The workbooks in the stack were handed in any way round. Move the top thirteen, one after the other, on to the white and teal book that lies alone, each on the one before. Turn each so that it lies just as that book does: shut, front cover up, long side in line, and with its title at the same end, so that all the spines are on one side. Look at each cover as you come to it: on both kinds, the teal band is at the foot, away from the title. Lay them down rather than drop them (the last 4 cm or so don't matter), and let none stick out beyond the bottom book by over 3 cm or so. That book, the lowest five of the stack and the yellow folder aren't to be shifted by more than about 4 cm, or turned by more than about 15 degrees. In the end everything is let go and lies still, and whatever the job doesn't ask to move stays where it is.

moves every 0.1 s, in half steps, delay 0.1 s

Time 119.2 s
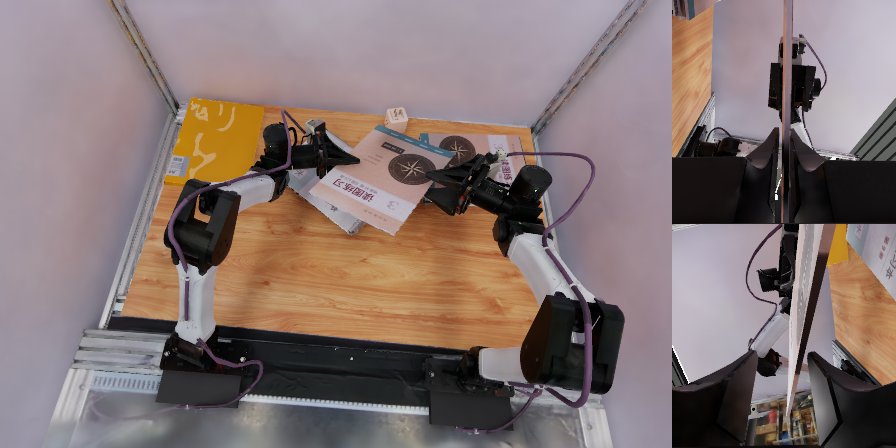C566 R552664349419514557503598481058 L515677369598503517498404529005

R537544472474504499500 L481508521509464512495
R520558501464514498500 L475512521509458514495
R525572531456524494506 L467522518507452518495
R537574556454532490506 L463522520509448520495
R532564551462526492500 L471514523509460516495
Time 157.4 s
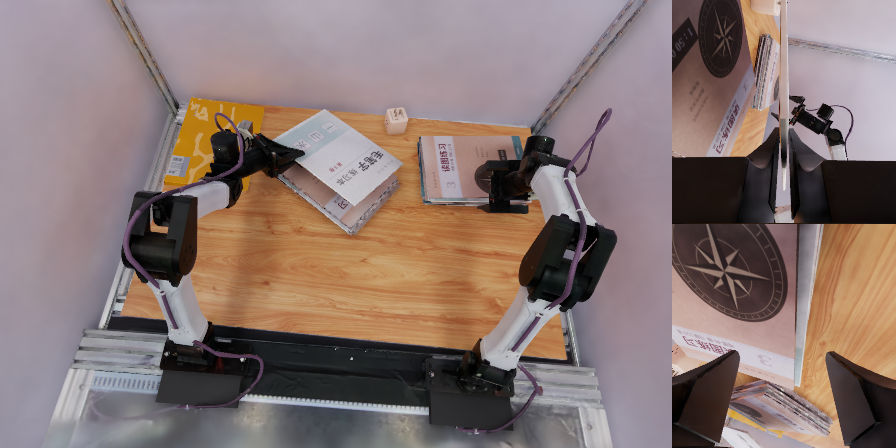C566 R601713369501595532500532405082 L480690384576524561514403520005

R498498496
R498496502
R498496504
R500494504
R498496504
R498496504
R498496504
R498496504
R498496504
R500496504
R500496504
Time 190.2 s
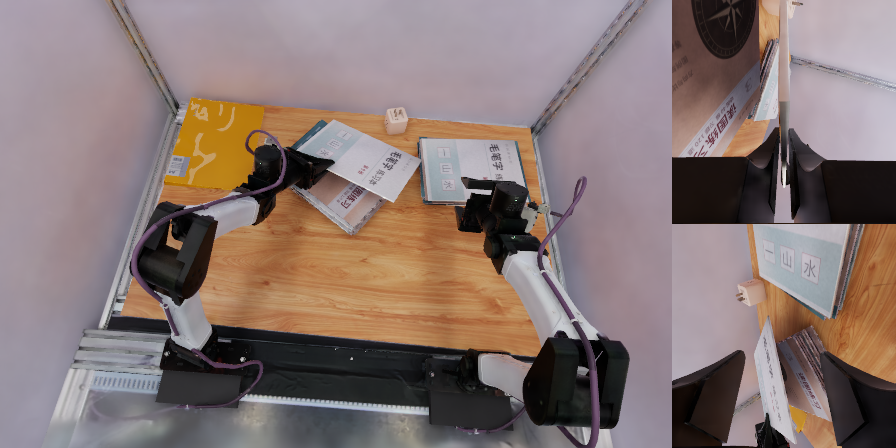C566 R580690357512561578499579439075 L497692378563533570515406531005

R532582493456494506500 L462460494518526489496
R534590490450494508500 L458466504516526491496
R538592492446492508500 L464472506516528491496
R540586496448494508500 L472472505516530493496
R544594490442494511506 L478470505514526493496
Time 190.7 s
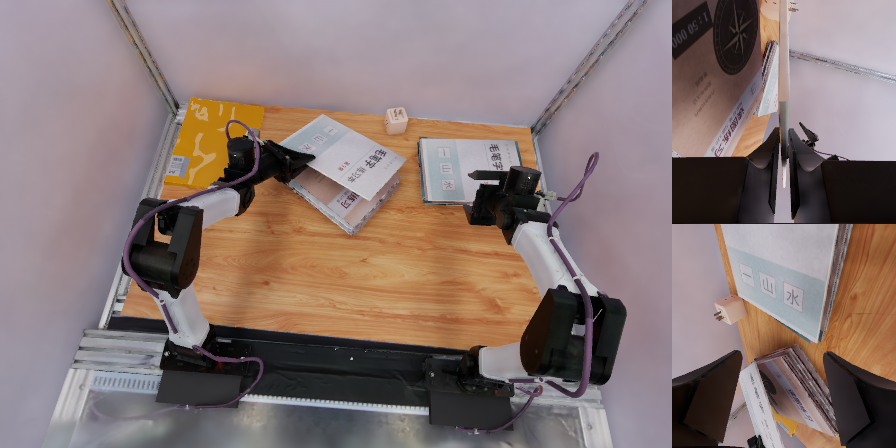C566 R589698364509573568500568427078 L485691382569530566515405528005

R535592478441494513506 L486468501514524493496
R529584479443494513505 L500468494512522493496
R525578475447494512500 L509472488510520494496
R516570465449494512500 L513474483508518494496
R512562465452496512500 L515474483508516494496
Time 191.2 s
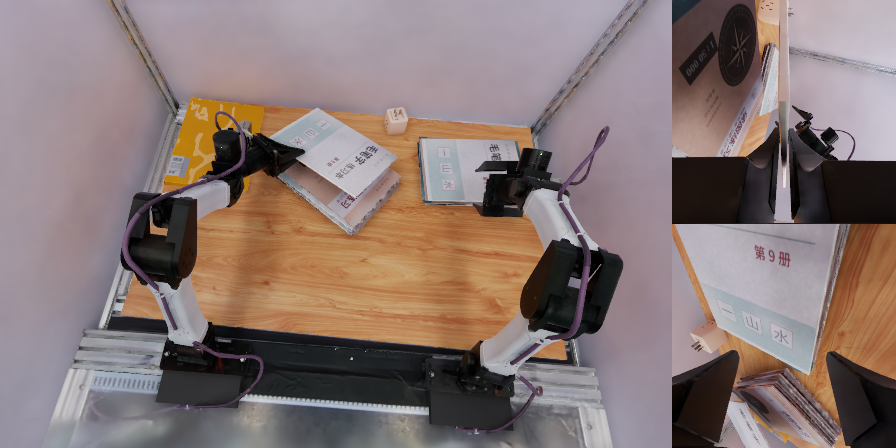C566 R598707371506585552501552415083 L480691385572528564515404525005

R508556464456498512500 L515474485508516496496
R504552458460498512500 L513474487508514496496
R500550456462500512500 L513474487508512496496
R500546458464500512500 L512478489506510496496
R502544464466502512500 L510482492504508496496
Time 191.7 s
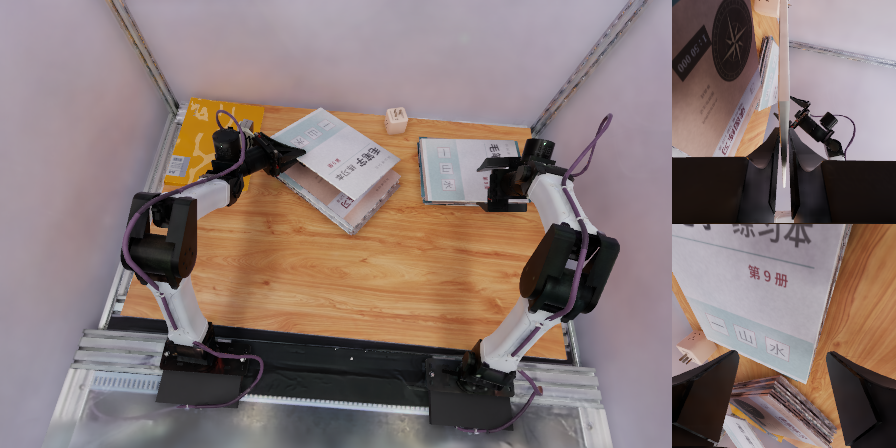C566 R601710373504589545503545411083 L481689384575526561515404523005

R504542466468502509500 L506484494504506498496
R502544462468502509500 L504486498
R498542458470502509500 L502490500
R496540454472502509500 L500492502
R496538452472504509500 L500492502
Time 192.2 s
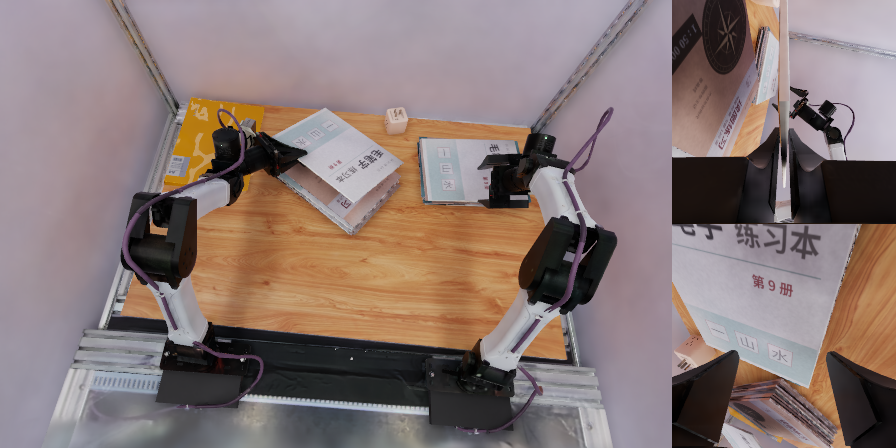C566 R602710374503591542504542409083 L482688383577525558515404522005

R496536454474504509500 L500492502
R496536454474504509500 L500494502
R496534458476504509500 L500494502
R494526464480502509500 L500494502
R493514474486502507500 L500494500
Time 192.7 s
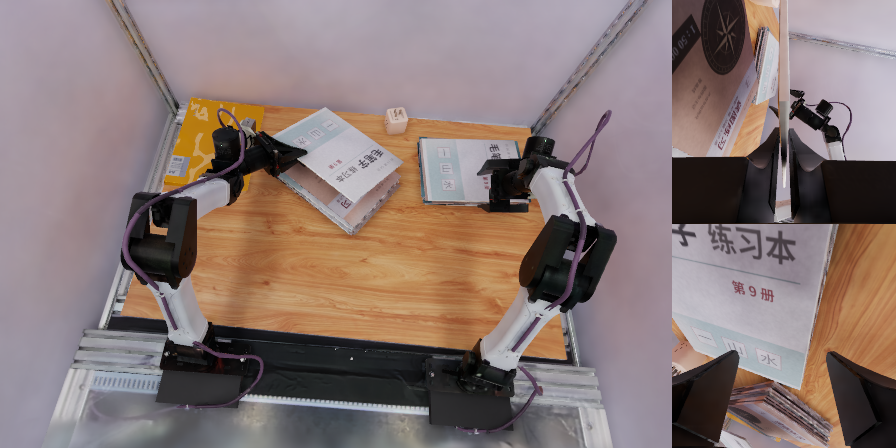C566 R602714371502594535502535406083 L482688383577525559515403522005

R491504482492500504500
R494500492
R496498498
hold
R500496502
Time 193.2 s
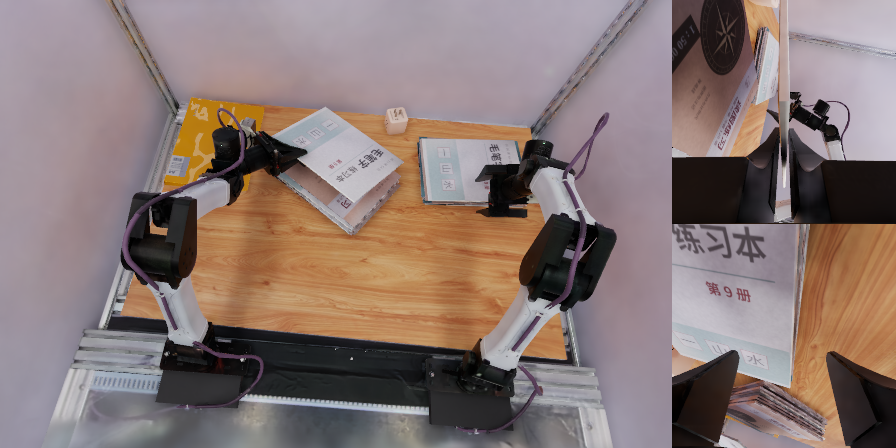C566 R602715368500595531501531405083 L482688383577525559515403522005

R500496502
R500496502
R500496502
R500496502
R500496502
R500498502 L500504500
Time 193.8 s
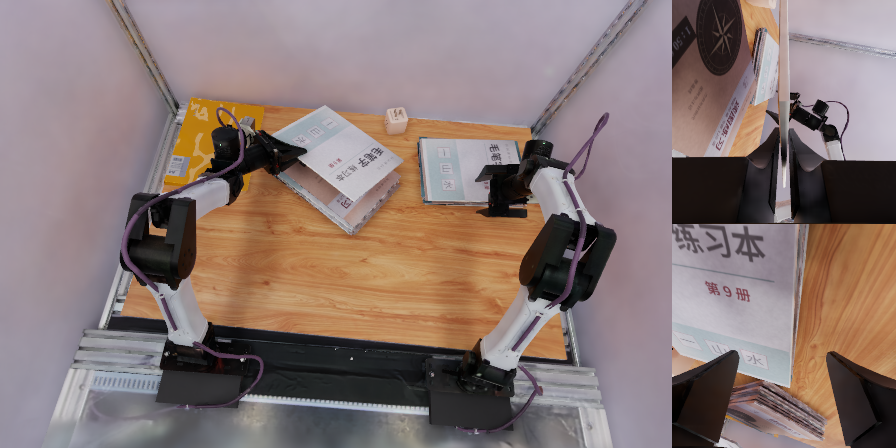C566 R602715368500595531501531405083 L481687384577524559515403521005

R500496502 L500506500
L500506500
R500498502 L500504500
L500504500
L500504500
L500504500
L500504500
L500504500
L500504500
R500520502 L506528498494500502496
R502540504 L510550498490500506496
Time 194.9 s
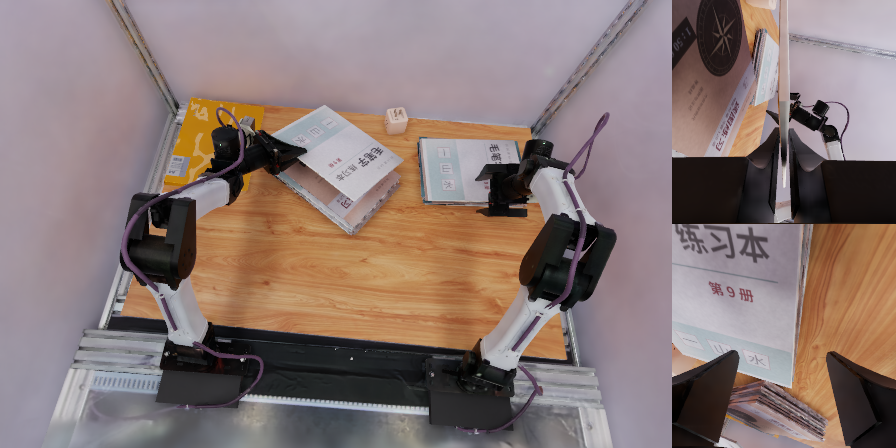C566 R602715369500595532501532405084 L481687384577524559515403521005

R502552502 L510570500488498511496
R502564498 L508590502484498511496
R502566498 L506608496480500511496
R500570498494500502500 L502616492478500511496
R500572494492500502492 L499604488475500515514
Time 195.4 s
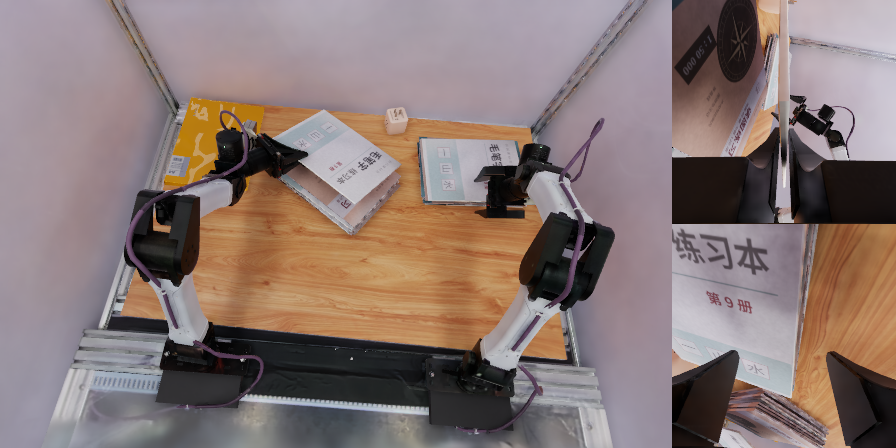C566 R602720370501594535501535406084 L482695385575529560519405523005

R499572488492500502492 L497594486471500519514
R499576476492500502480 L499586484467502522526
R498582466494500502485 L503586488461502526516
R500570446492500500488 L501570486461500526523
R498570414486500501500 L499564480459500526513
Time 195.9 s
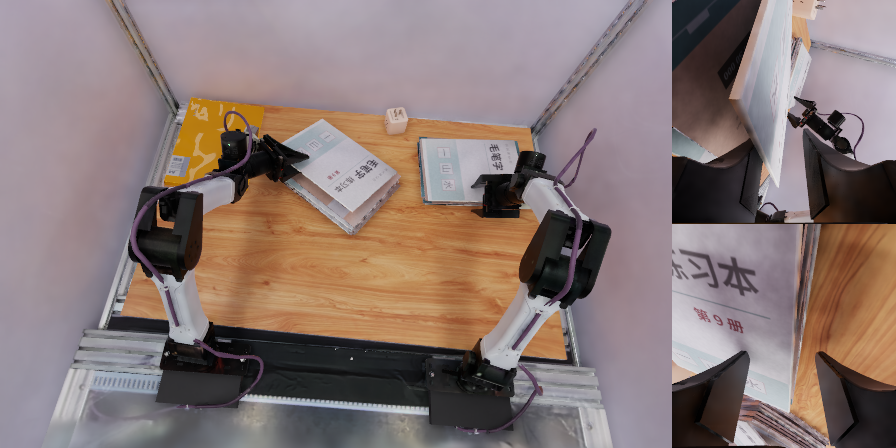C566 R602724371500591541501541409062 L481700386572540557527408530035

R499568392478500501500 L482568457461500522508
R498566370472500501500 L467566439467500516500
R498560362468500501500 L450550422474500511500
R498554360466498502500 L442532409480502509500
R497528384466498502500 L442506421488502503500
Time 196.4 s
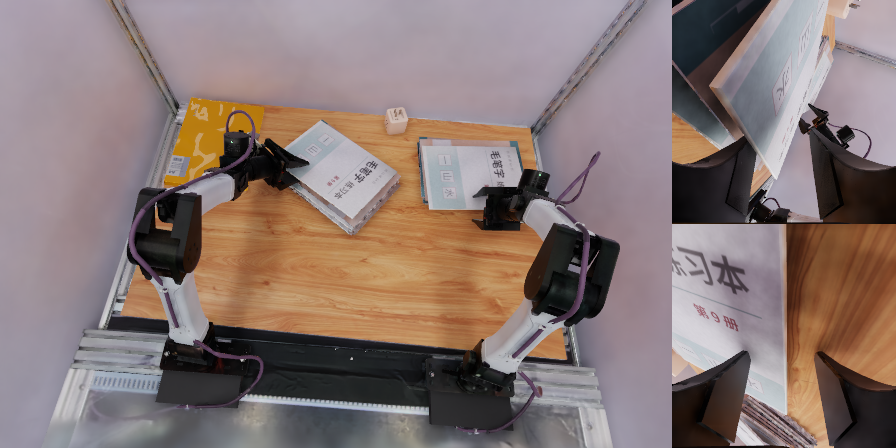C566 R602725361500589546500546411061 L478705378568551552534415540044

R498502408466498502500 L453488436496502496500
R497476430470498501500 L469486441498506490500
R498454446476498501500 L477496439497506488500
R505438470500498498500 L488510454494502490500
R511432487522500497500 L499516468492496492500
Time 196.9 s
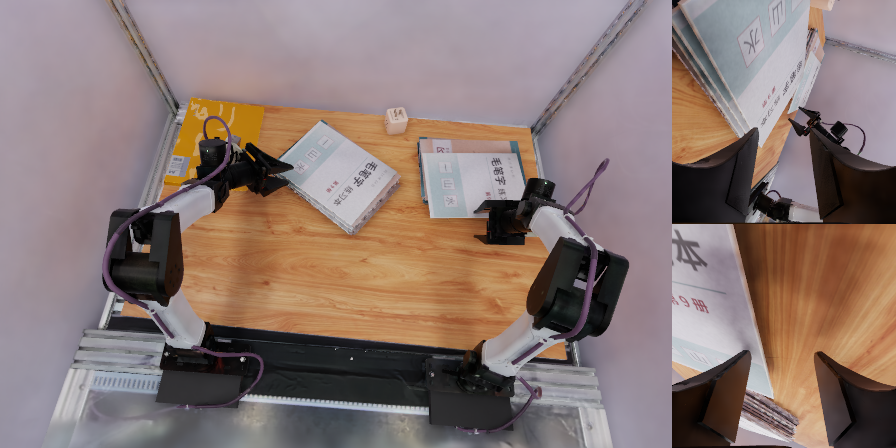C566 R600720350498593536500536407061 L470696372569544557530410532044

R512454491538500496500 L513518477490494494505
R510484494544500498500 L521522475488490495505
R506502506548498500500 L529526473486488495506
R509500522554496500500 L537524470486486497500
R512488534562496497500 L545522472486484497505
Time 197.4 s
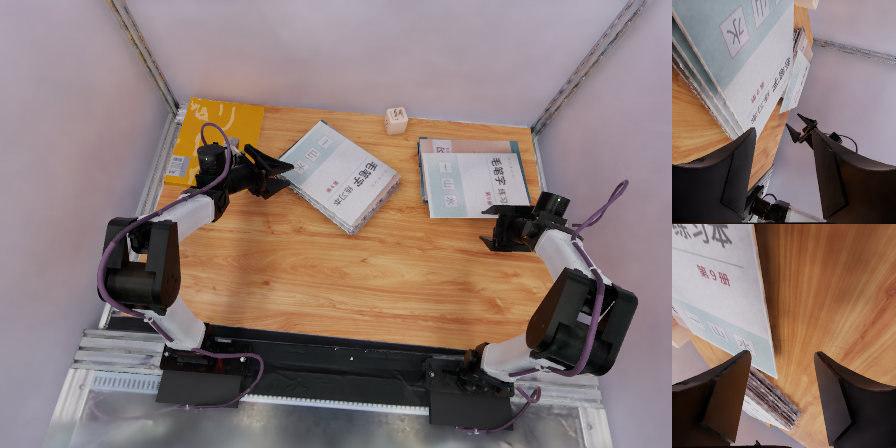C566 R601716347500583555499555417061 L474693370569539561526408530050

R514476539568496497500 L547520472486482497500
R514468541570498497500 L549520474486482499505
R514464543570498497500 L549522474486482499500
R514462543572498495500 L547524476486480501500
R512464542570498495500 L545526476486480501500
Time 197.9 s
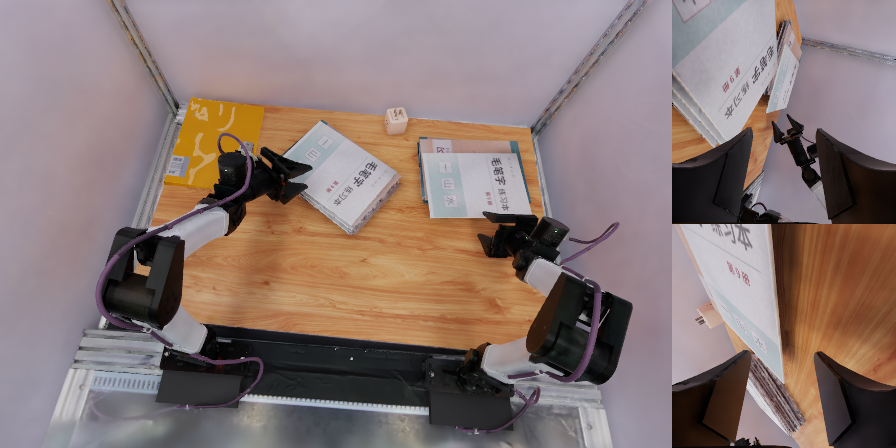C566 R602716349500563578499578437061 L485689367567535565522407528055

R510486542552498498500 L545528476486480501505
R508498544538498496500 L543528478486480501505
R509498556526498495500 L543530478486480503506
R507502560518498495500 L541530480486480503500
R505496572514498495500 L541530480486480505500
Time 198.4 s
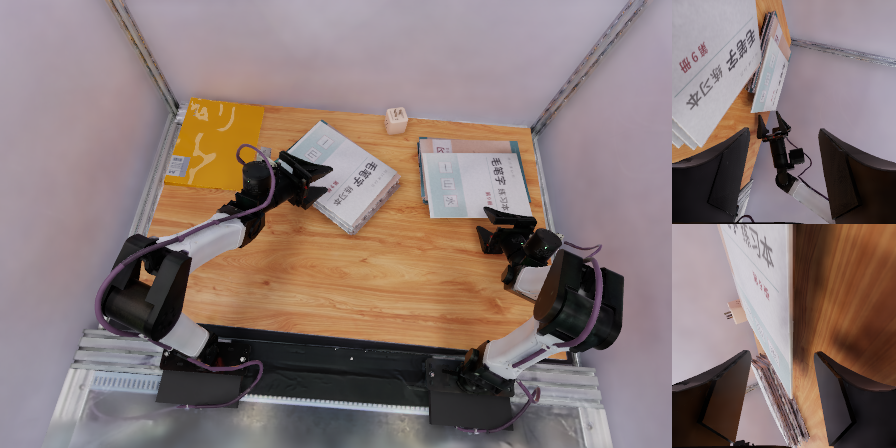C566 R604719355500545589498589455061 L498684362564532570517405528062

R506488582512500495500 L541528482486480505500
R505494568512500495460 L541526482488480505505
R506506548510502498460 L541520486490480504505
R507508524514504497460 L544514490492480504506
R507494514520504497477 L544508494494480502500
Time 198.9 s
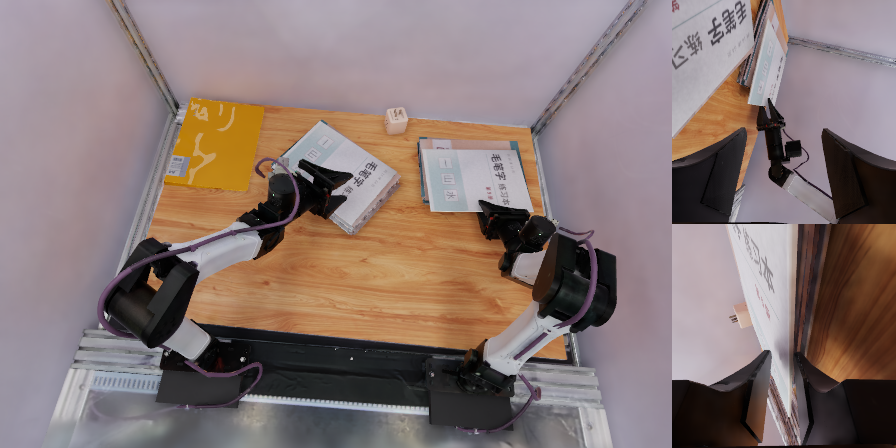C566 R603720364498542591499591458021 L509684357561532572515406529066

R507474514522502495482 L546508494494480504500
R504474506516502497489 L546516494492480504500
R502478500506502502491 L548522494490480506500
R500470498502502500492 L548532496488480509500
R498450504500502500492 L548544496487480513507
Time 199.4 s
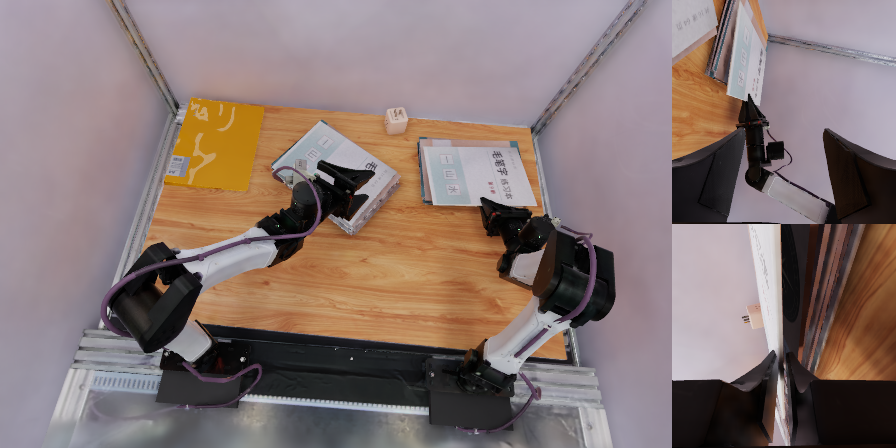C566 R604715367500533594501594467008 L520674353559524577508403524068

R498438508 L546556494485480515507
R488452503494512502494 L546560494485480515507
R480468499492520502500 L544558494487480517500
R458466492494524500500 L540560496487482517500
R445456484500524498500 L534560496489482517500
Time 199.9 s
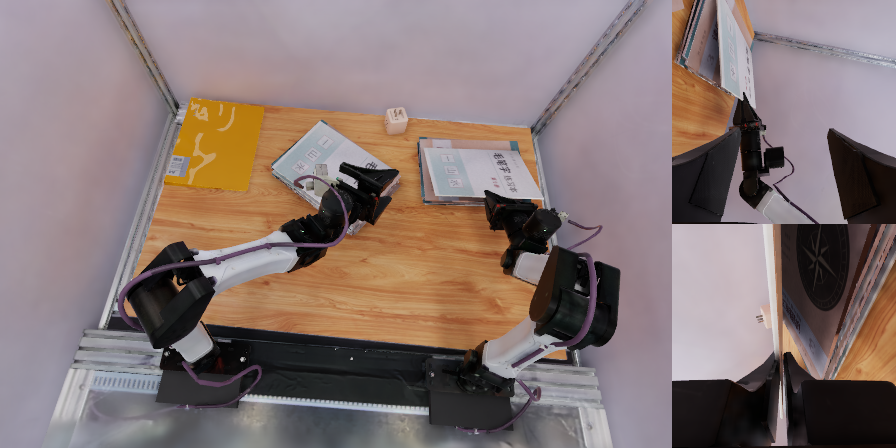C566 R601705366505535594499594465005 L533669350555521581503403523077

R455456486502522498496 L522564501489484517500
R457446488508522496496 L520568501489484519500
R460436492510524496496 L522566501489484519500
R468436493512522495496 L520566501489486519500
R460426496516520495496 L520566499489486519500
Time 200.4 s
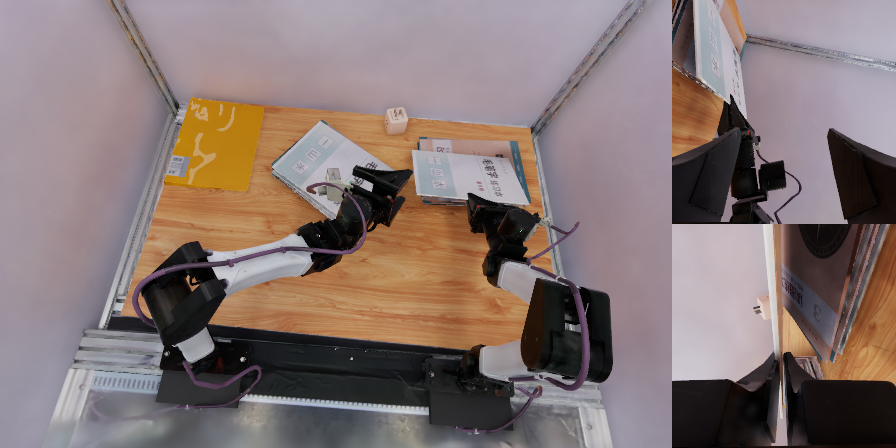C566 R589701361511539592498592461005 L539667348552519583501402522077

R460422496516522495496 L518570499489486519500
R468434493514522495496 L514572501489486519500
R460430494516520495496 L514572499489486519500
R464426496518520497496 L512572501489486519500
R466426498518520497496 L512570501489486519500
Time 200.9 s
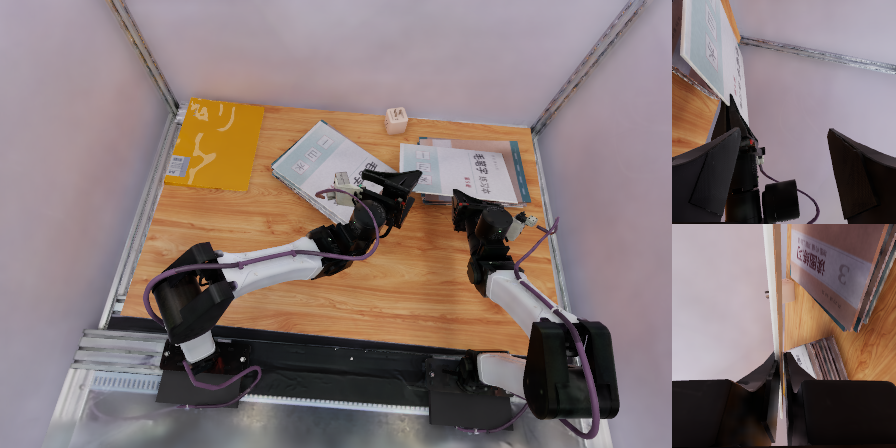C566 R577692359516536592500593463005 L543665347548517586498402521077

R476430503518518499496 L508572502489488519500
R484426509520516501496 L506576502489490521500
R491424514522518501496 L504578504489490521500
R487418519524516501496 L506578504489490521500
R481412519526512503496 L506576502489492521500
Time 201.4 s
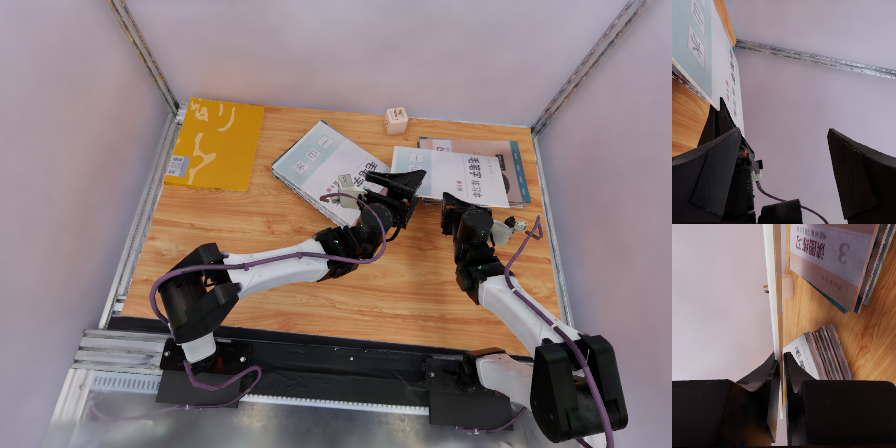C566 R569690355520537591502593462005 L545664347545516588496402520077

R487412521526512503496 L506576500491492520500
R497420520524512505496 L504576502491492520500
R497424520524512505496 L504576502491492520500
R495426518524510505496 L506574502491494520500
R491426518524508505496 L506570502491494518500
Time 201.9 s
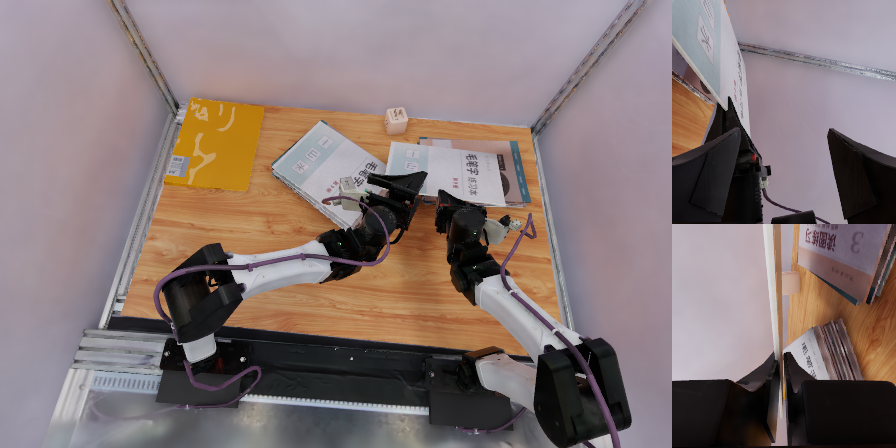C566 R567687355522535591502593464005 L545665346544517588496402520077

R487422519524508505496 L506568502491494518500
R491422520524508505496 L506568502491494518500
R495424520524508505496 L506570502491494518500
R501428520524508505496 L504572502491494518500
R503432520522508507496 L504572502489496519500
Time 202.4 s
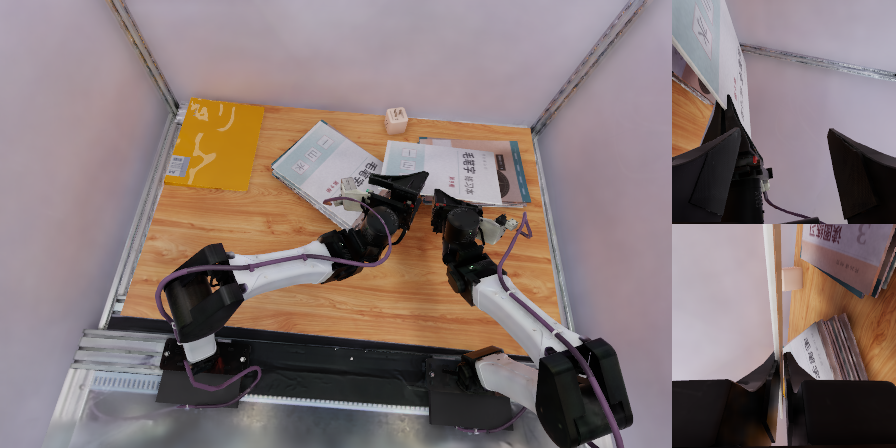C566 R564685355522534592503594465005 L546665346543516589496402520077

R503432520522508507496 L502566502491496518500
R503432520522508507496 L498548500493498514500
R503436518522508505496 L496522500496498508500
R501452514518506505496 L496504498
R500470508512502503496
